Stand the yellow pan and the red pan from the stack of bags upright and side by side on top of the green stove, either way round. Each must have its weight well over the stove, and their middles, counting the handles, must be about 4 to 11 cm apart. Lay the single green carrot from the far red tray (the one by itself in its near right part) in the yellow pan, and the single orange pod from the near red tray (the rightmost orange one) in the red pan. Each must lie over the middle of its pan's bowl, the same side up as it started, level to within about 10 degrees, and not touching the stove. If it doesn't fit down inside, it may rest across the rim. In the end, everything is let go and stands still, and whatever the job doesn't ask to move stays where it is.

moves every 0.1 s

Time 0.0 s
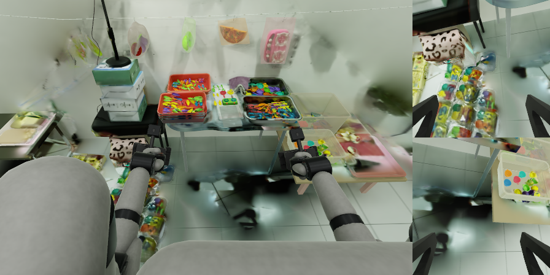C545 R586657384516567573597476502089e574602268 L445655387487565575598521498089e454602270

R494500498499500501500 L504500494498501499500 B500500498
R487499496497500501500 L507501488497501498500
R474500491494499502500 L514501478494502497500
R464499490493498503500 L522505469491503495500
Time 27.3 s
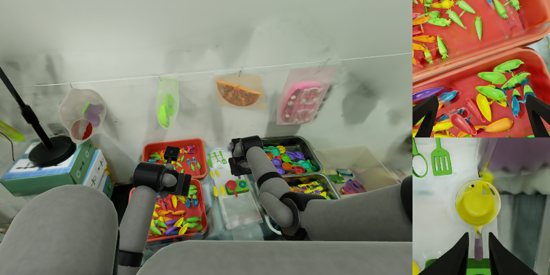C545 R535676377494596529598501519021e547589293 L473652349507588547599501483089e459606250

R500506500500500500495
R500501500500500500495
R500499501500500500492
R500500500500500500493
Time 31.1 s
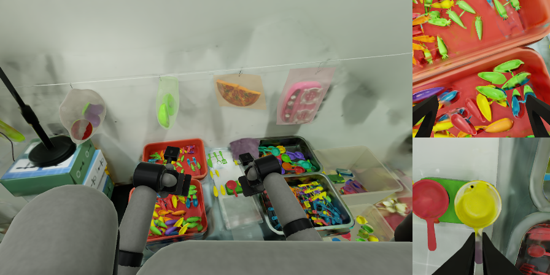C545 R541672355492595529596500529007e560605267 L473652349507588547599501483089e459606250

R500501500500500500515
R500501499500500500515
R500501499500500500511
hold
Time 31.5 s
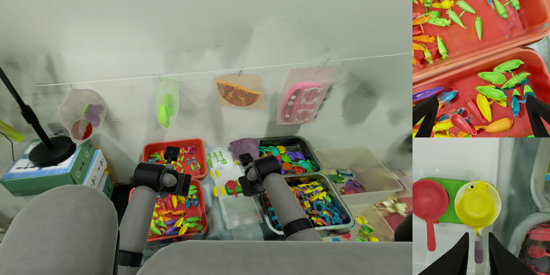C545 R541672355492595529596500529020e561605267 L473652349507588547599501483089e460606250

hold
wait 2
R500496500 L501501506499499501500
R500492500 L502502511498498501500
R503482500 L504503524495496501495
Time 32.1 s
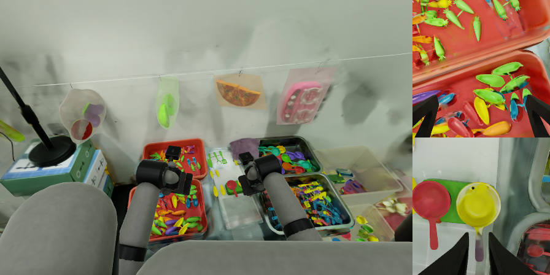C545 R541670355491595529596500530021e561605267 L474654351506590544599500485088e461606254

R507475498 L504503534494495501495
R507482499 L505499528497497501492
R513480500 L506501527498497501492
R519475497500500501500 L505510527496496501492
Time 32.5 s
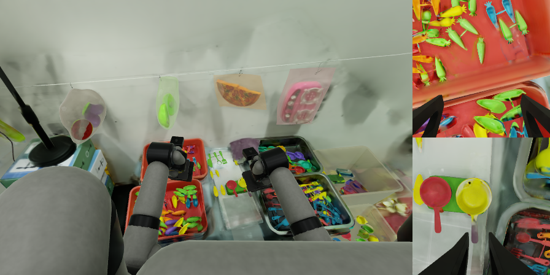C545 R544662354490595529595501530021e565605266 L476657361503593538599500490077e467604267

R519478499 L504510522496497501492
R526484500504501500500 L504503522500499501492
R530488496505501501500 L501507519500499501492
R531491496505502500500 L500511513499499501492
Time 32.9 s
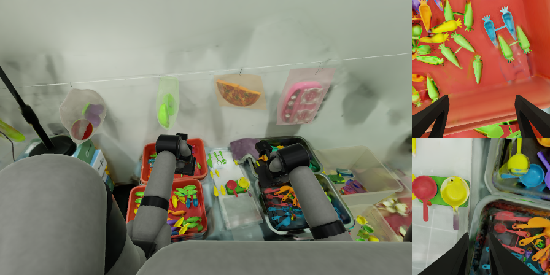C545 R554654354489593535596500529021e572604262 L478660369502594535600501491065e470601276

R525496496504501501500 L500507508500499500492
R519497498505501502500 L500504505501499500492
R520498498505501501500 L498502505501499501492
R514499497503501501500e512499490 L499501504500500501492
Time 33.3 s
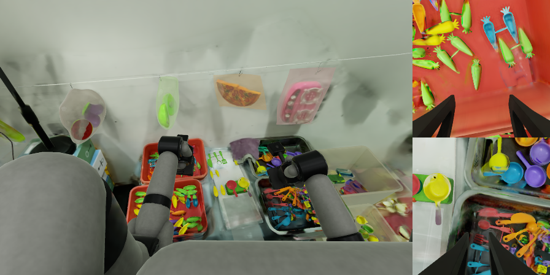C545 R560653353487591540596501529021e577605257 L478663370502594535600501492053e471600277

R512499498502501501500e511498493 L499501503500500500492
R513498501 L499500503501500500492e506501501
R512498501503501499500 L499500502501500500492e506501500
R509498500 L501500501500499500492
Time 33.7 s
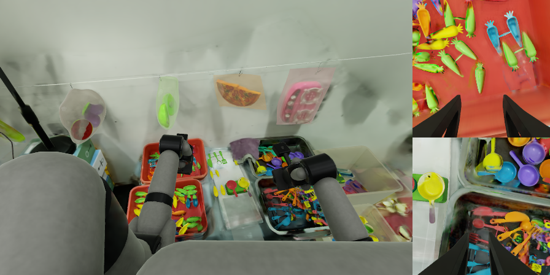C545 R564653353487589543596501528021e580604254 L478663371501594535600502492041e472600278

R510499499502501500500 L501501500500500499492
R510498500 L500500501500500500492
R507499500 L499500500500500500492
R503499500 L499501500500500500495
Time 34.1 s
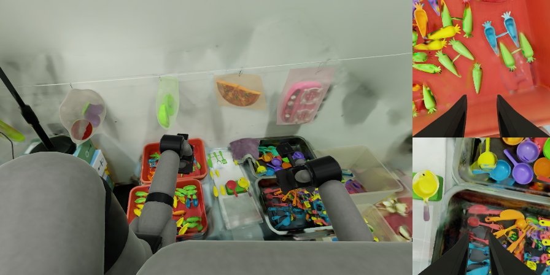C545 R566652353487589544596500528021e581604253 L478662371501594535600502492029e473600278

R502499501
R502499501
R502499501
R502499501
R502499501
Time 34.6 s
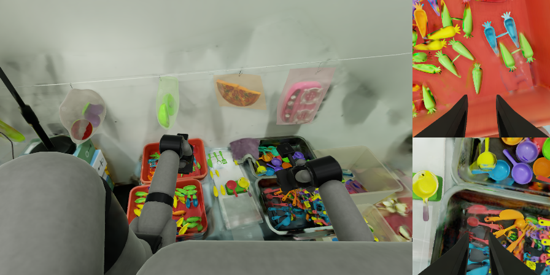C545 R566652353487589544596500528021e581604253 L478662371502594535600501492028e473600278

hold
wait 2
L499502502
L499504504
L498509506
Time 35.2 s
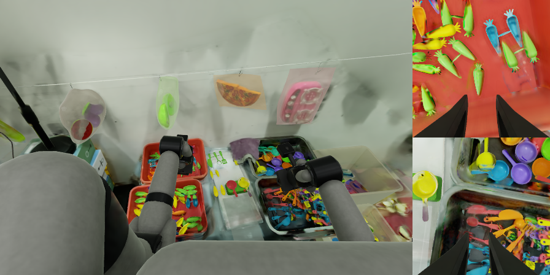C545 R567652353487589544596500527021e581604253 L477665372501594535600501492028e473600279

L499509509
L500507509
L502505508
L501504507501500500495
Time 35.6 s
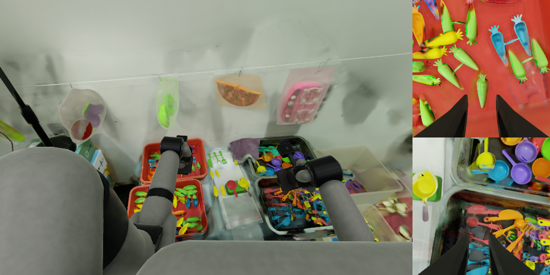C545 R567652353487589544596500527021e581604253 L477668374501594535600502492027e473598282

L501505505
L501506504
L501504503
L502501504
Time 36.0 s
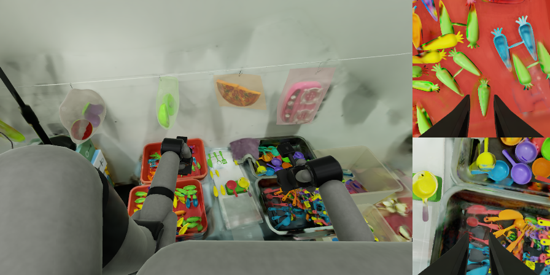C545 R567652353487589544596500527021e581604253 L476670375501594535600502492024e473597283

L502502503
L502502502
hold
L501499501
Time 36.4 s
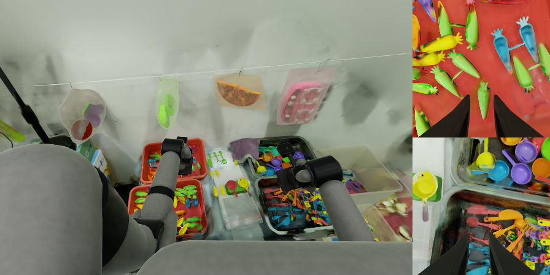C545 R567652353487589544596500527021e581604253 L476671376501594535600502492024e473597284

L501498502
L501499502
L501499501
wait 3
L501502499
L501504500
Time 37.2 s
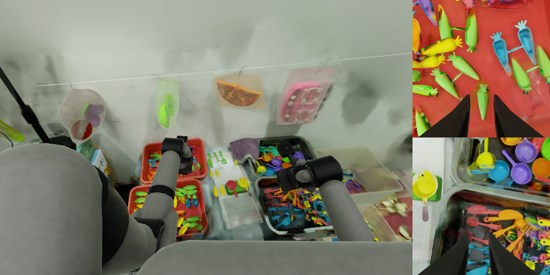C545 R567652353487589544596500527021e581604253 L477671376501593536600502492024e473597284

L501506500501500499500
L500507500
L498504500500500500495
L499503498499500500495
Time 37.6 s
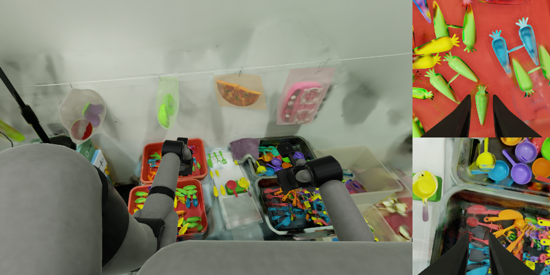C545 R567652353487589545596500527021e581604253 L477673376502593536600501492020e474597284

L499501500500500500492
L499500500500500500492
L499500500500500500493
L499500500500500500495
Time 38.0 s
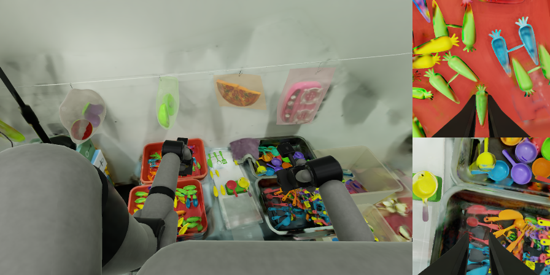C545 R567652353487589545596500527021e581604253 L477673376502593536600501492011e474597284

L499500500500500500495
L500500500500500500495
L500500500500500500495
L500500500500500500506
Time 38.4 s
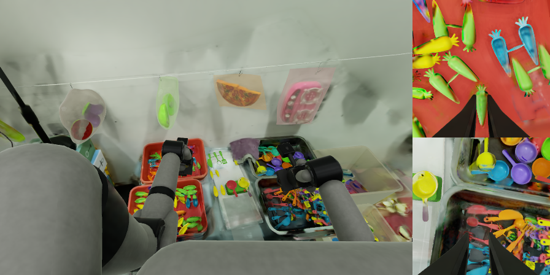C545 R567652353487589545596500527021e581604253 L477673376502593536600501492011e473597284

hold
hold
hold
L500495499500500500509
L500490498
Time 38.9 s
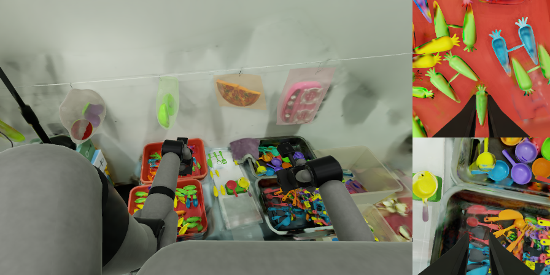C545 R567652353487589545596500527021e581604253 L477671376502593536600501492011e473597284

L501479496
L503472493
L515473487500502500500
L525477484500504500500
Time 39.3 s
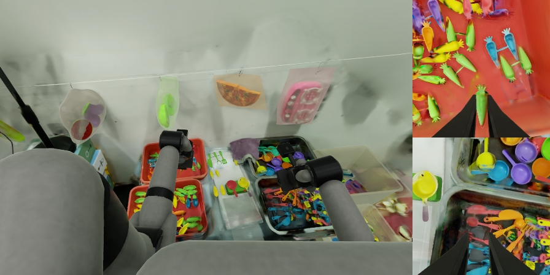C545 R567652353487589545596500527021e581604253 L480659374503593538600501491011e473599280

L534490483499507500500
L535499485499509500500
L533501488499509500500
L531502488499509501500
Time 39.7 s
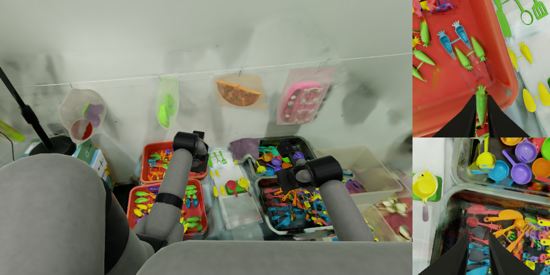C545 R567652353487589545596500527021e581604253 L492658370507593536598500481011e475601277

L533502489500510501500
L533502489500511501500
L532503490500511501500
L532504490500511501500
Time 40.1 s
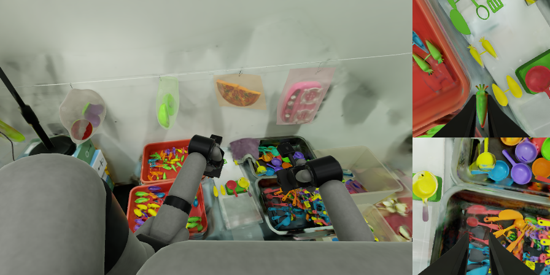C545 R567652353487589545596500527021e581604253 L507658365513593534594500465011e475600277

L534503491500511500500
L533502492500510500500
L534501493500510501500
L535501493501511500500
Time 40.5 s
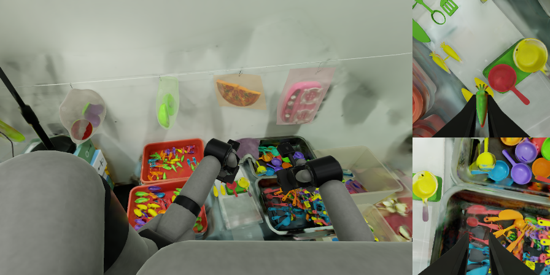C545 R567652353487589545596500527021e581604253 L521660361517593531587500451011e477599278

L535503496501510499500
L528507498500508500500
L524507499500506501500
L515502501501504500500
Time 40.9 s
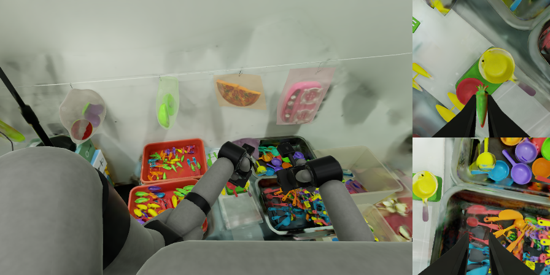C545 R567652353487589545596500527021e581604253 L531662360520594529582500443011e480597281

L511504503
L508508504
L509509503
L508506504
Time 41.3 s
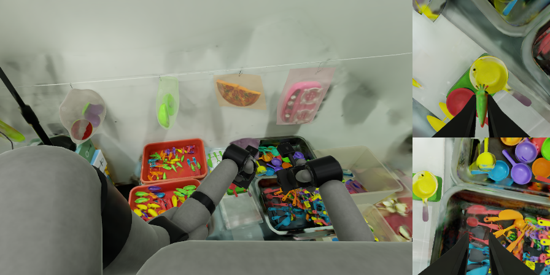C545 R567652353487589545596500527021e581604253 L534666360521593529581500442011e482596283

L507504504
L505503504501501500500
L504504504
L503505504
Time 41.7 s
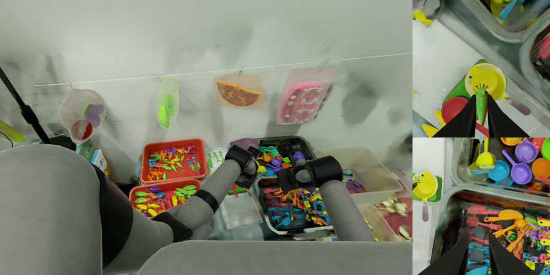C545 R567652353487589545596500527021e581604253 L536668361521593529581500441011e484595284

L504505504
L503503503
L502500502
L501498502
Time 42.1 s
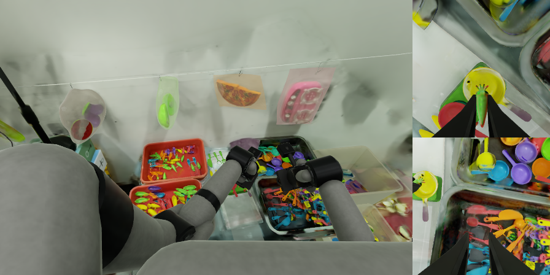C545 R567652353487589545596500527021e581604253 L537669362521593529581500441011e485595285

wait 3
L502501503
L504502504
L506503505
L506503505
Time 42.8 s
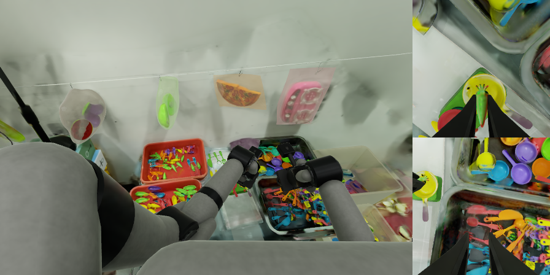C545 R567652353487589545596500527021e581604253 L538670363521593529581501441011e487593287

L505503505
L504502503
L503502502
L502503501
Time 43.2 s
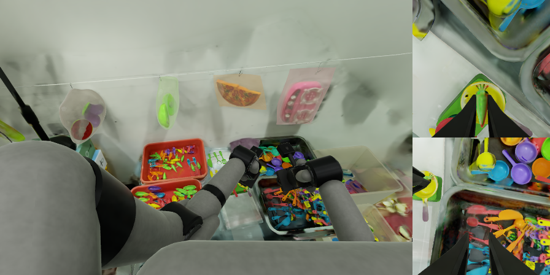C545 R567652353487589545596500527021e581604253 L539671365521593530581501441011e489592288

L501502501
hold
hold
hold
hold
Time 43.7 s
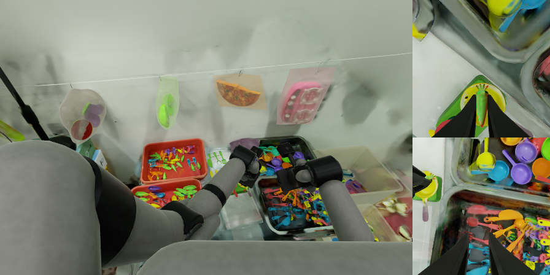C545 R567652353487589545596500527021e581604253 L539671365521593530581501441011e489592288

L500500500500500500514
L500500500500500500511
L500500500500500500506
hold
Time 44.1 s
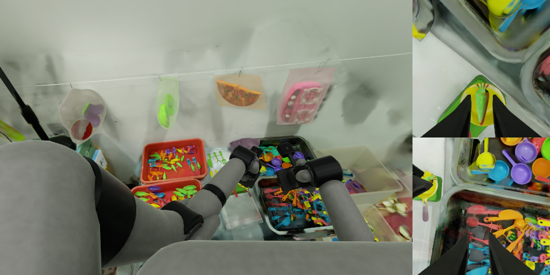C545 R567652353487589545596500527021e581604253 L539671365521593530581501441022e489592288

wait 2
L500495500
L499490500
L494478496
L488472491
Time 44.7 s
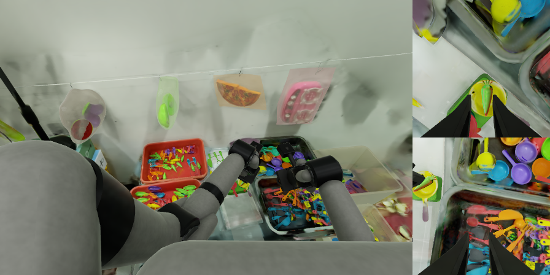C545 R567652353487589545596500527021e581604253 L538663366521593531581501441022e485593287

L476474485499504501510
L465481477498507503510
L459494475496510505507
L461501478496512505500
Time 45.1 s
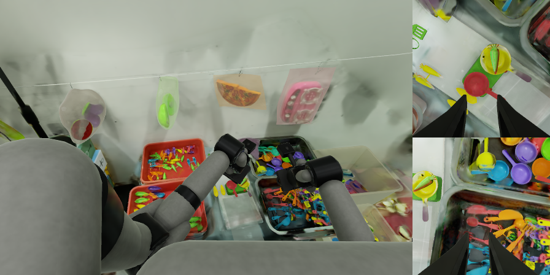C545 R567652353487589545596500527021e581604253 L527656358522594526574501433030e471594284

L466501483498511504500
L465501482498511504500
L466502480497513504500
L466503481497512504500
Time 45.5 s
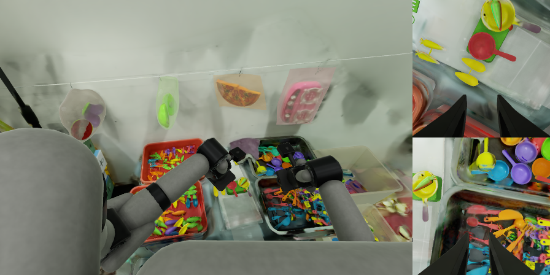C545 R567652353487589545596500527021e581604253 L514656351521596519562502421031e454589284

L464502484498512504500
L466501481497513504500e461469503
L466501481497512504500e465468502
L464500484498512504500
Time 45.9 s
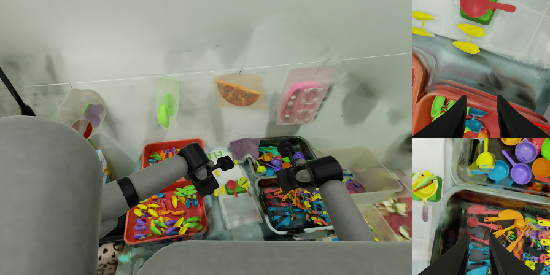C545 R567652353487589545596500527021e581604253 L502656345520597513547502412031e440578284

L464500483498512504500
L466502481497512505500
L465503483498511505500
L468503486499510503500
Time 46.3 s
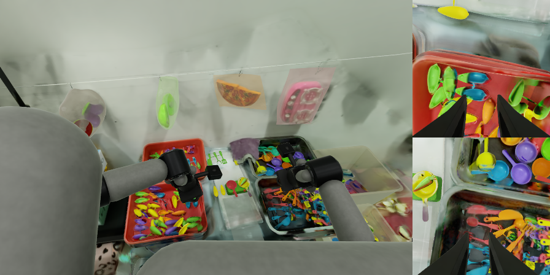C545 R567652353487589545596500527021e581604253 L490657338517598507531501405031e431568283

L471504486499508503500
L481503490499504502500
L489505492499503501500
L490508493
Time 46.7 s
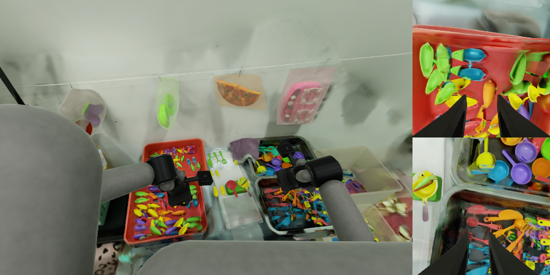C545 R567652353487589545596500527021e581604253 L483657336516599506526501403031e427563281

L489509491
L488509492499501501500
L490509492
L493507493
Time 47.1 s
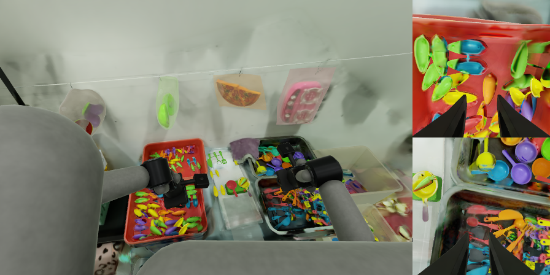C545 R567652353487589545596500527021e581604253 L480659335516599505524502403031e426562280

L493508493
L493509494
L492509493
L494507495
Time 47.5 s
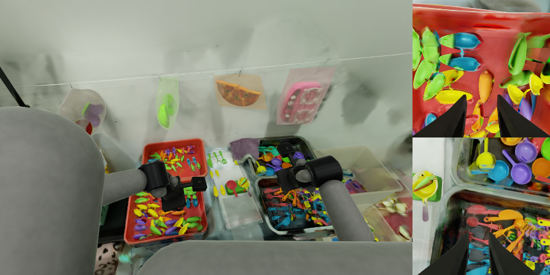C545 R567652353487589545596500527021e581604253 L479661333516599504523501403031e426563279

L496504497
L498503498
L499502498
L498502498
L498502498
L499502498
L499501498
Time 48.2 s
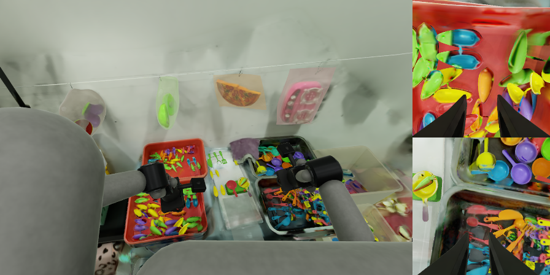C545 R567652353487589545596500527021e581604253 L478662333516599505524501403031e425563279

hold
hold
hold
hold
L502502500500498500500
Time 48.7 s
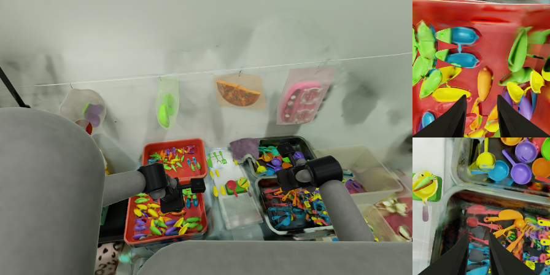C545 R567652353487589545596500527021e581604253 L478662332515599504524501403031e425563278

L503504500500496500500
L506507499499492500500
L510509500499489500500
L508507501500491500500
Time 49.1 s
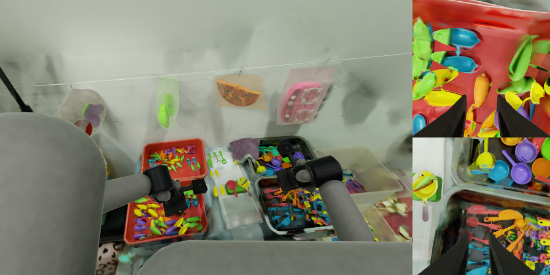C545 R567652353487589545596500527021e581604253 L479665332513599506533501406031e427567278

L507506499499494499500
L505506500499495499500
L505506502500494500500
L505506501500495500500
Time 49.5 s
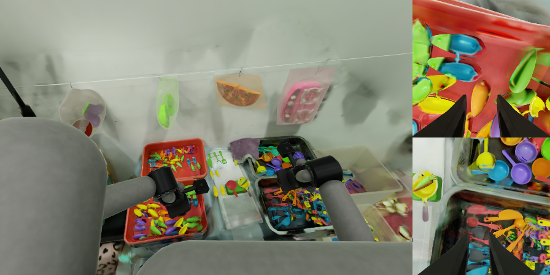C545 R567652353487589545596500527021e581604253 L481668332513599507539501408031e429571277

L505506499499497499500
L502505500
L501502502
L502501501
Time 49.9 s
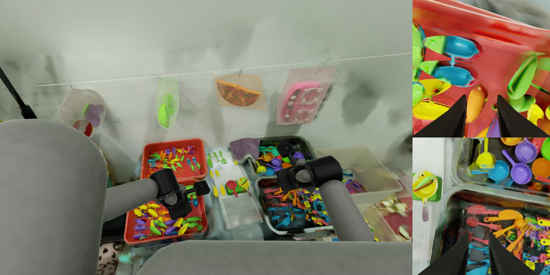C545 R567652353487589545596500527021e581604253 L481669331513599506541501409031e430573277

L502500501
L501500502
L501499502
hold
L502499501
hold
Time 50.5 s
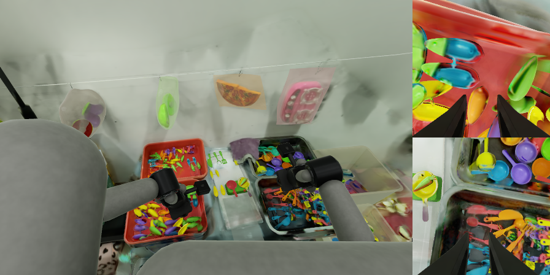C545 R567652353487589545596500527021e581604253 L482669332513599507541500409031e430573277

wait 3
L500500501
L499500502
L499500503
L498501502
hold
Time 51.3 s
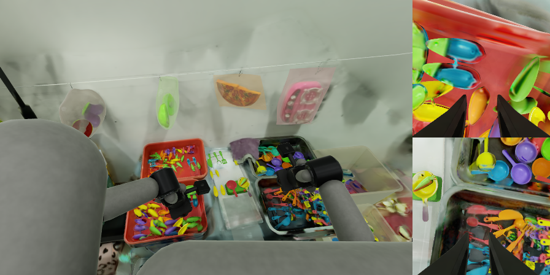C545 R567652353487589545596500527021e581604253 L482670332513599506542500409031e430573278

hold
hold
hold
L499501500
L500502500
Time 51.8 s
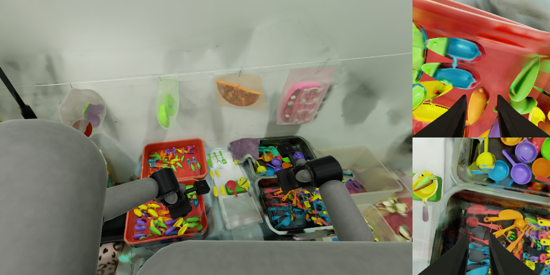C545 R567652353487589545596500527021e581604253 L482670332513599506542500409031e430573278

L500505500500499500500
L500507500
L500505501
L500505499
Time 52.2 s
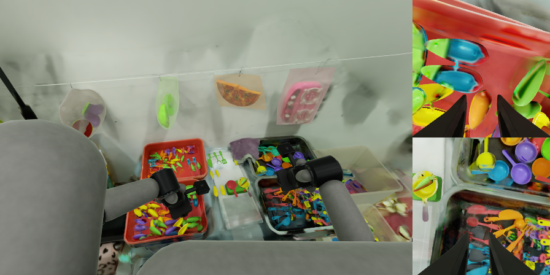C545 R567652353487589545596500527021e581604253 L482671332514599506543500410031e431574278

L500504500
L500503500501500500495
L500502500501500500495
L499501500501500500492
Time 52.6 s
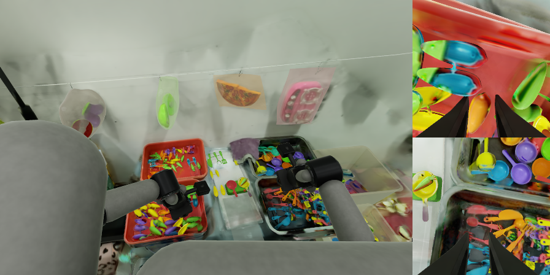C545 R567652353487589545596500527021e581604253 L482672332514599506543499410025e431574277

L498501501501500501492
L498501500501500501492
L498500500501500501492
L499501499500500500492
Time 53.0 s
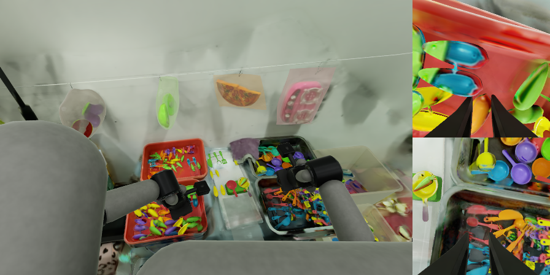C545 R567652353487589545596500527021e581604253 L482672332514599507543500410019e431574277

L499501500500500500495
L499500500500500500495
L500500500500500500506
hold
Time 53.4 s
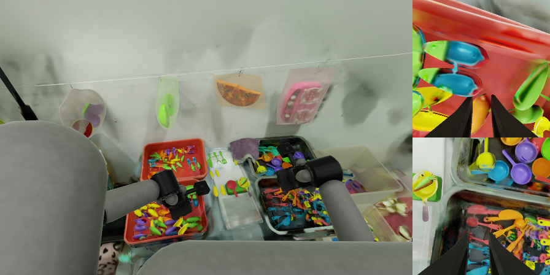C545 R567652353487589545596500527021e581604253 L482672332514599507543500410018e431574277

hold
hold
L500499500500500500508
hold
L501497500
